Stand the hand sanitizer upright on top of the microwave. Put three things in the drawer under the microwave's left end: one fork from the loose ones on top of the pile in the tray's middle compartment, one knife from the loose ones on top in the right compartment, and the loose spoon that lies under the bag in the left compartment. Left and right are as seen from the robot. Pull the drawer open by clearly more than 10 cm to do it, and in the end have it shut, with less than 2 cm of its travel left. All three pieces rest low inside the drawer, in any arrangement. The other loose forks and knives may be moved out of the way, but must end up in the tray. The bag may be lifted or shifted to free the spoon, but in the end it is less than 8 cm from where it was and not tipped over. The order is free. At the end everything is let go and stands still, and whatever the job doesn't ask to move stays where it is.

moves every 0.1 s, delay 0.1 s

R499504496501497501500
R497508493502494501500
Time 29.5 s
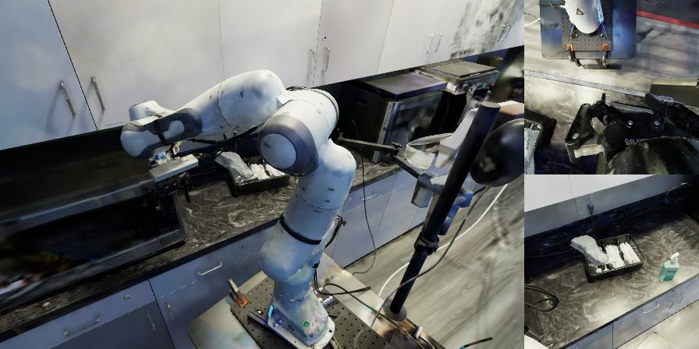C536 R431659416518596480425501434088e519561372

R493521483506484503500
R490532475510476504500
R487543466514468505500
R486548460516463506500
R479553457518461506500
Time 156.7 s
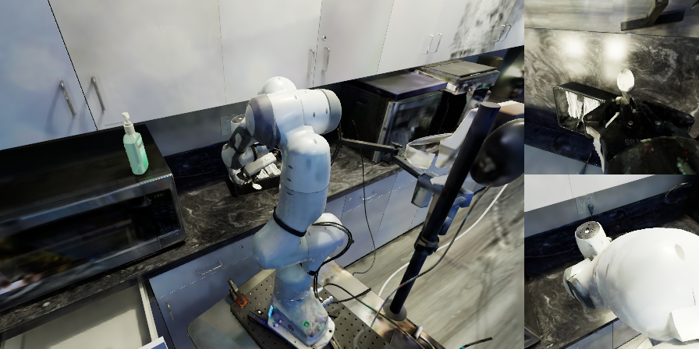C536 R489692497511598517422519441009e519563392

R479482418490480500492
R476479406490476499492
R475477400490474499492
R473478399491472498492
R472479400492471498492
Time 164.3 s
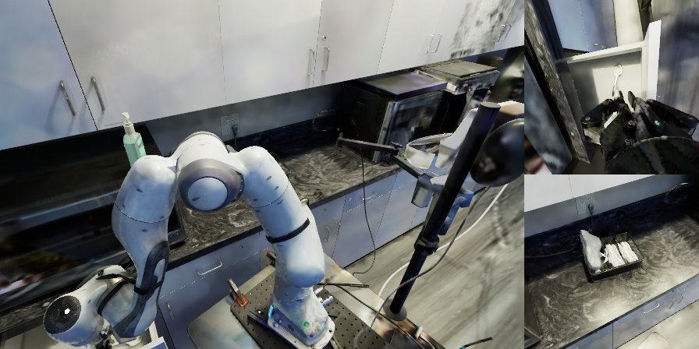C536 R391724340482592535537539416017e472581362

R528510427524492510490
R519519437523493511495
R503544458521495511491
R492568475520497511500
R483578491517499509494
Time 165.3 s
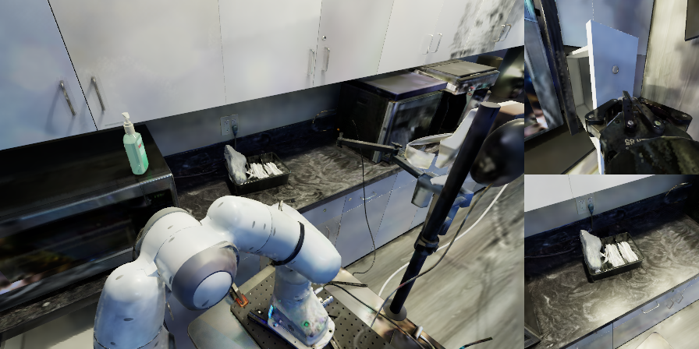C536 R400747322462564567532577445001e466604330

R479517513
R481515515
R480515519
R479516523
R474516534
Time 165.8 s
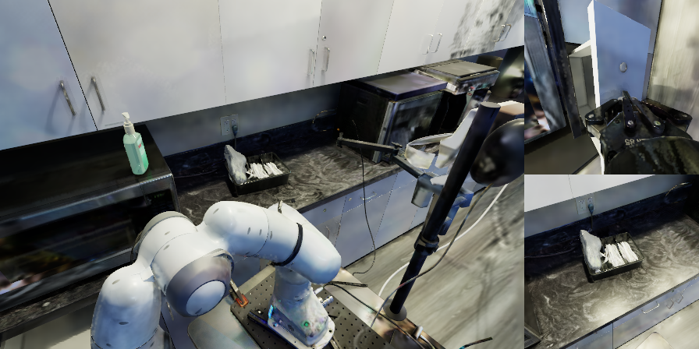C536 R394748329461560570529580447001e463608331

R468516545
R464516555
R462515560
R463514561
R464514558499498497499
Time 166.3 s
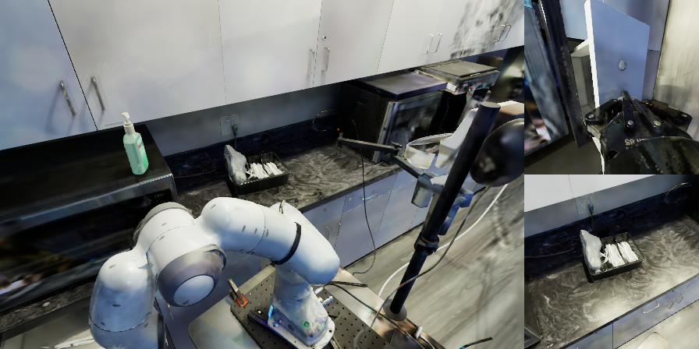C536 R384749344460560569528580447001e460608337

R466514555500497497499
R467514553500497497499
R467514552500498497499
R465514552500498497499
R467514549500498497499
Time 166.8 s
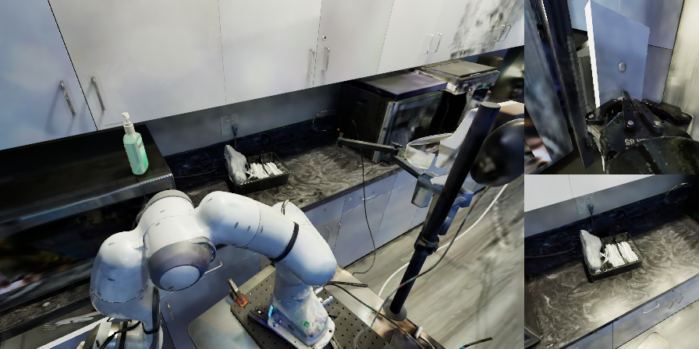C536 R373749364460561569527580446001e456608345

R468514545500497497499
R473514537501497497499
R477514528501497497499
R480514521500497497499
R481515516500497497499
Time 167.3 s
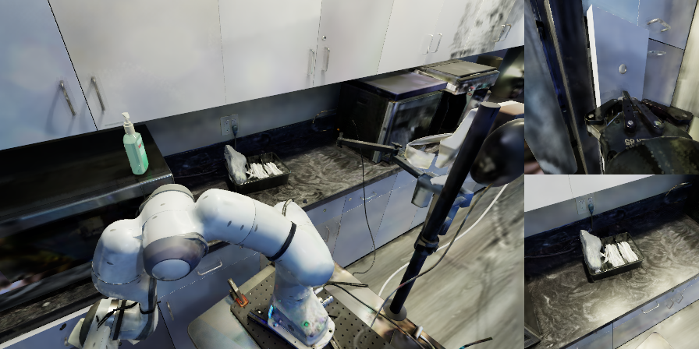C536 R366748378461560570527580446001e452610352

R482515514499496498499
R483515514499496498499
R485515510499496498499
R486514507500497498499
R488514504500497497499
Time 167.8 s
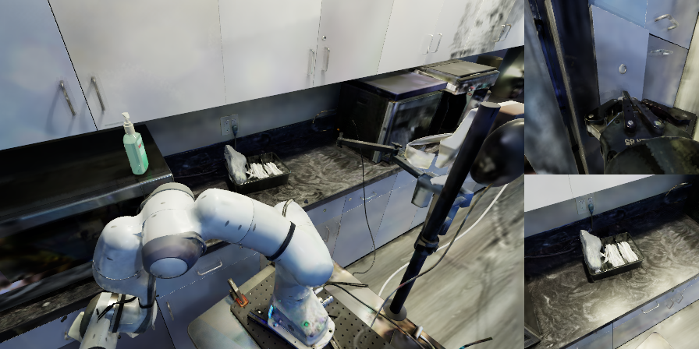C536 R363749383461560570527580446001e452611354

R489514502500496497499
R490514502500497497499
R490514502500497498499
R491513502499497498499
R492511502
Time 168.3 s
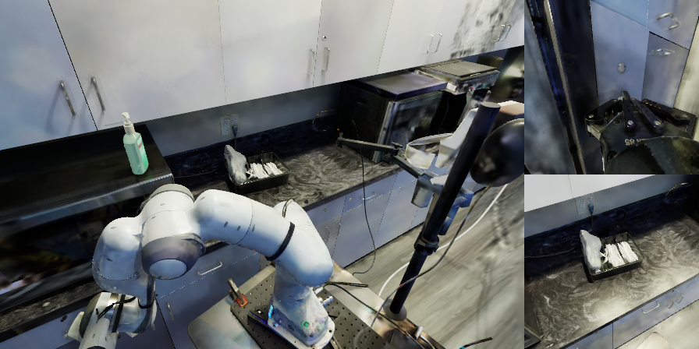C536 R362750383461561569529579447001e451613354

R493508502
R495504502
R498502501
hold
hold
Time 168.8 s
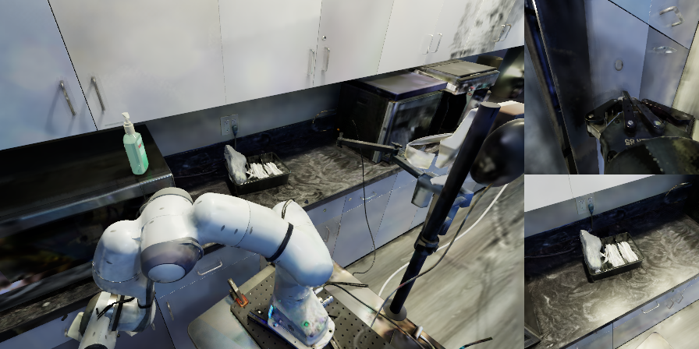C536 R360753384461561568531579447001e450615354

R501499498
R501498499
R501499499
R501499499
R501498499
R501498499
R501498499
R503495494499501500514
R504491489498501499505
R508480476496502498520
R512470466494502496512
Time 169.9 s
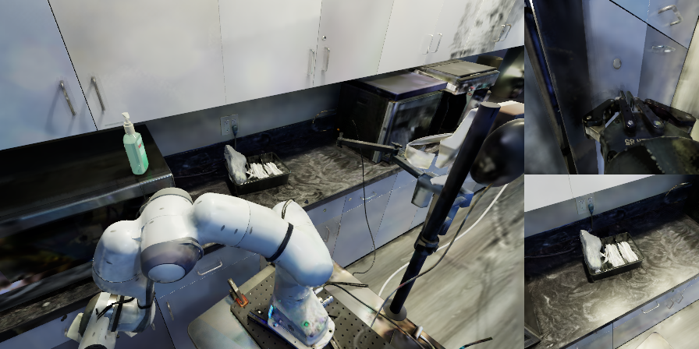C536 R360752382460562567531578446008e451613354

R518461454492503495535
R525456448491504493525
R528458453492504493530
R530462460493504493521
R528472474496504494517
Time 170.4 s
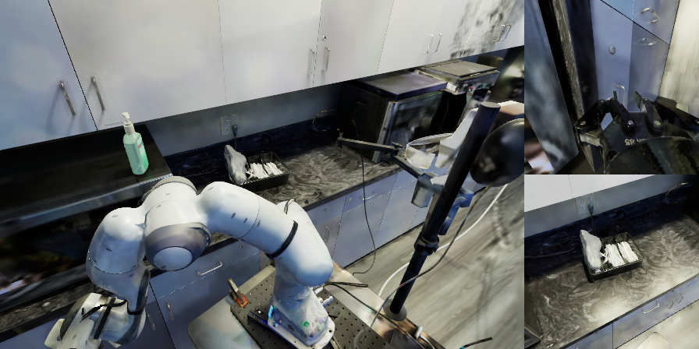C536 R360740365463571561533571438047e454605354

R526481484498503495508
R523489493499503496500
R521495498500503496500
R519498500501503496500
R518498500501503497500
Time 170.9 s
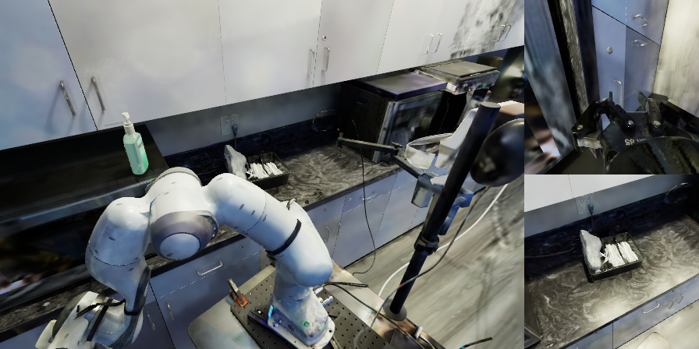C536 R363734360465574558535568435060e458599354

R517498499501503497500
R517498498501503497500
R514497499501502498500
R509496499
R505497501
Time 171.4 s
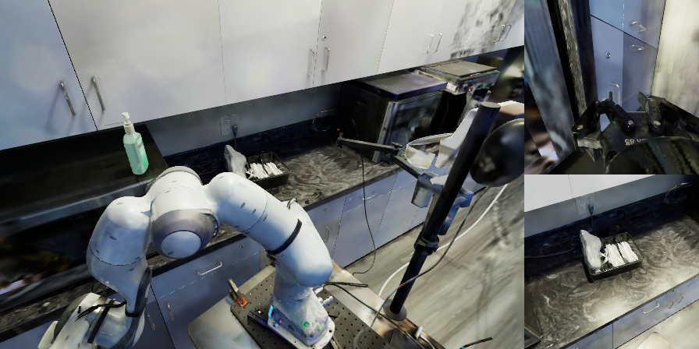C536 R366735359468574559535567435060e458598354

R502498501
hold
hold
R498502500
R498501500
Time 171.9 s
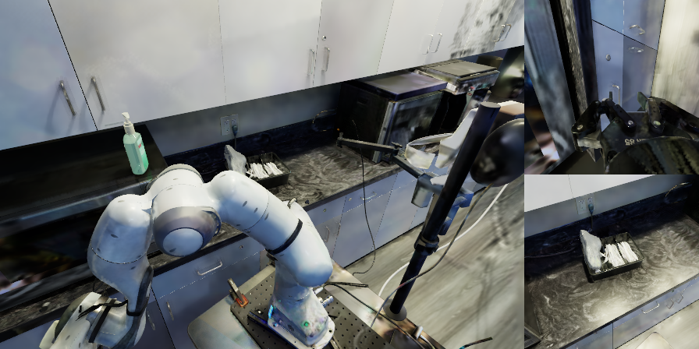C536 R368734360468574559535567435060e459597355

R498501500
R498501500
R498501500
R498501500
R498501500
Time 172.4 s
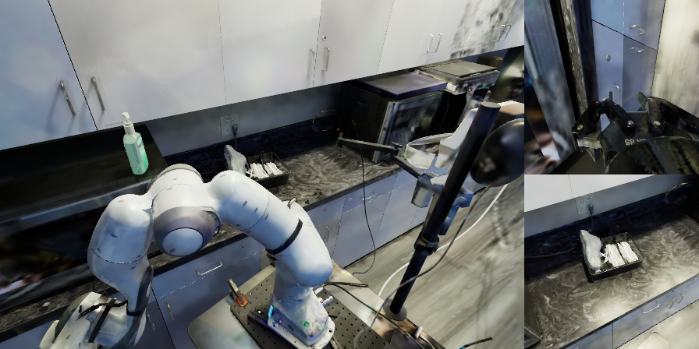C536 R368734360468574559535567435060e459597355

R498501500
R498501500
R498501500
R498501500
R498501500
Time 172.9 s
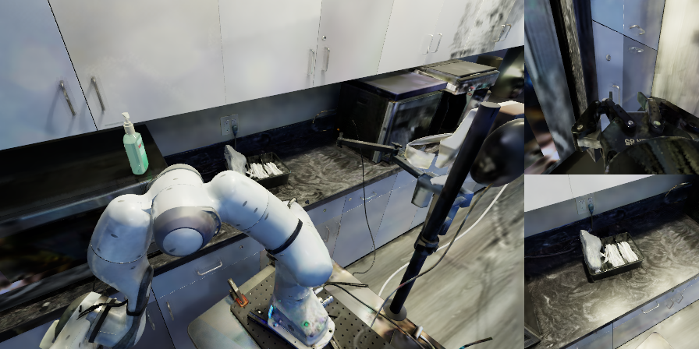C536 R368734360469574559535567435060e459597355

R498501499
R498501499
R498502499
R499502500
R499502500
done
